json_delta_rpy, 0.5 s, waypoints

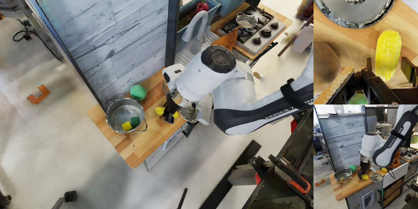R 681 220 24, 25 15 -96, -53 84 0, 52. Camera 508 423 616, 33 -30 -90, -67 -74 0

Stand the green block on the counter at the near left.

{"arm": {"position": {"x": 10.4, "y": 20.4, "z": 58.9}, "rotation": {"roll": 0.6, "pitch": -0.2, "yaw": 4.5}, "grip": 0.45}}
